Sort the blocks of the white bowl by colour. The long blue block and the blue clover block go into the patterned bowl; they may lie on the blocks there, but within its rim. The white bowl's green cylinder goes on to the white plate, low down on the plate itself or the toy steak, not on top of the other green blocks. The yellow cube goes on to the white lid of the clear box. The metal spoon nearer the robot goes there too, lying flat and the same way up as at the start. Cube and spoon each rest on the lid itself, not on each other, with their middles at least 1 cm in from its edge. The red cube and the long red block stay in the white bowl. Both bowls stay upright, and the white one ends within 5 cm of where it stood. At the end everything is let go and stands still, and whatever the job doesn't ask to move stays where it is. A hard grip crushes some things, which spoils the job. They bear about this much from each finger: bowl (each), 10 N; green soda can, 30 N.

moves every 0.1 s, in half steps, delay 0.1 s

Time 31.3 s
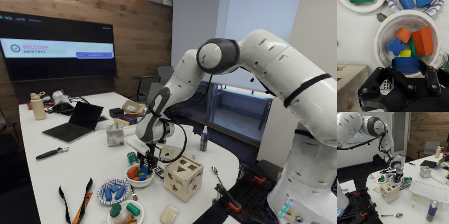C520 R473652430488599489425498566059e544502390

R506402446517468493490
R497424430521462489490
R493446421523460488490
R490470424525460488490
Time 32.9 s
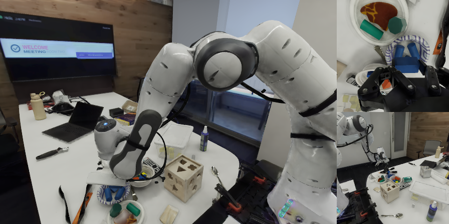C520 R444646394494596526400495496059e529505351

R486518508516482491490
R490520506514486492490
R493522505512488493490
R499516507510490494490
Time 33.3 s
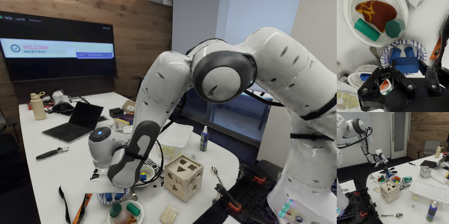C520 R441650392494595530401497489059e527510348

R501518508510492494490
R502516510508494494490
R503518512508494494490
R503518512507494495490
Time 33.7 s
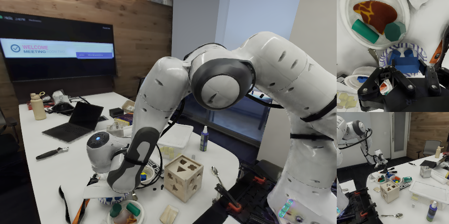C520 R441653391494595531401498487059e526513347

R503518514507494497490
R505516513507496497490
R505514511507496497490
R503508512506496498490
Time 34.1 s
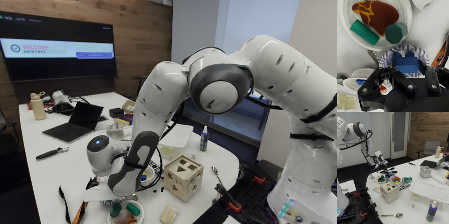C520 R441656392495595532401499486059e526515347

R502502510506496498490
R501500513506496498490
R501498513506496498490
R503498512506496498490
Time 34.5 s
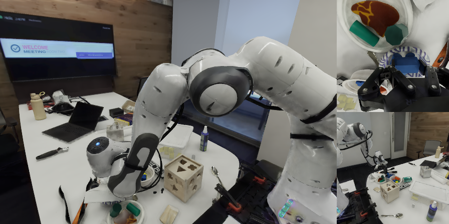C520 R441656392495595532401499486059e526515347

R504498509
R502500506
hold
hold
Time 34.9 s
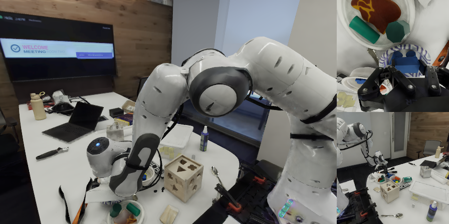C520 R441656393495594534401500484059e526516347

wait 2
R497502503
R494504507
R496508506
R498510505
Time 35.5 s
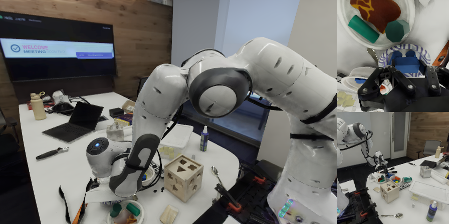C520 R441656393495594534401500484059e525516347

R500508504500500500518
R501506502498500501518
R501502502498502501518
R498502501498502501511
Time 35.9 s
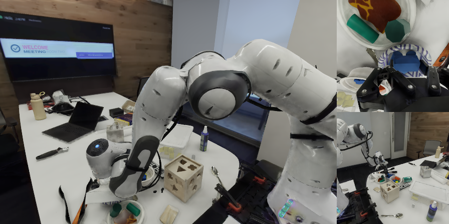C520 R441657394495594535401500484075e525517347

R516480491
R534462482
R543442484495488498500
R551424488492476497500
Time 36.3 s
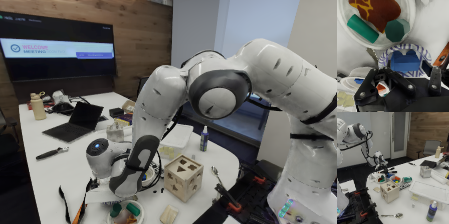C520 R441656393495594535401500484077e526514347

R555426501489462494483
R558436511486454493483
R561452516482448492486
R561464518479446491500
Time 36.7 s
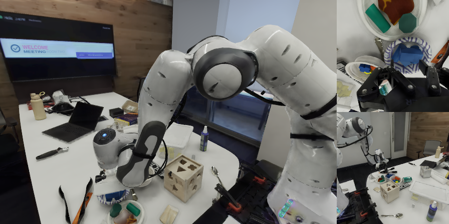C520 R446648397492595531406503466060e529506352

R559472517479444491500
R554476515480442493500
R548478513482440492500
R548478511482440494500
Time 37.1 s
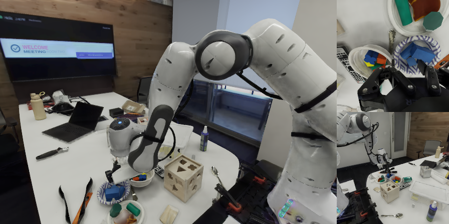C520 R453647403491597522418505442060e533501365

R546478511482440494500
R545478514482440494500
R542482517482442494500
R541484520484442493500
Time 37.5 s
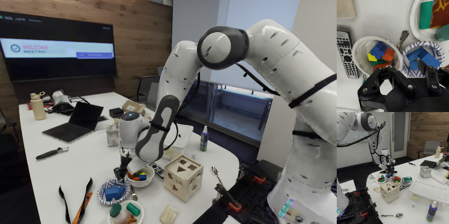C520 R458646407490599512438503422060e539499379

R533490523484442492500
R525496524484442492500
R523496525484442493500
R522496528484442493500
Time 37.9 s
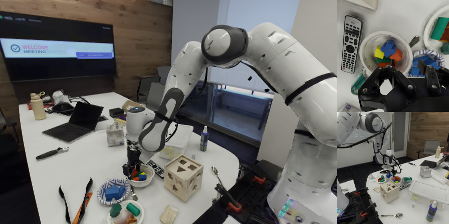C520 R463646412493600502462499408060e546499390

R524498527484442493500
R527496528485442495500
R523498525486448497500
R520500522488458498500
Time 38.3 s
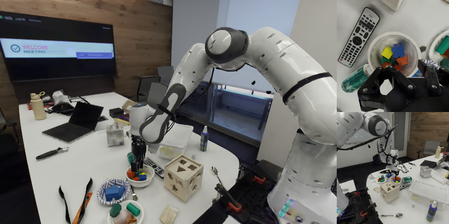C520 R468646418498600495488495401060e551501398

R515502515488466498500
R508506508491474499500
R502510504494482500500
R498512501494488502500
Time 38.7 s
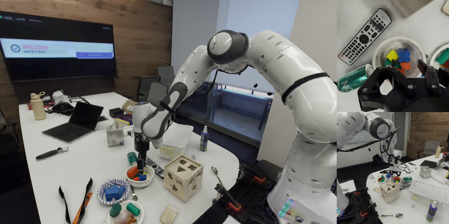C520 R471647421501600491500491400060e554503402

R498514496496490502500
R500514496496492502500
R498510496496494502500
R497504497
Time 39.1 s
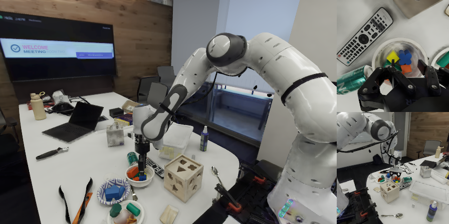C520 R472650421502600491502491400060e554505403

R496500500
R496498500
R497496499
R497496497
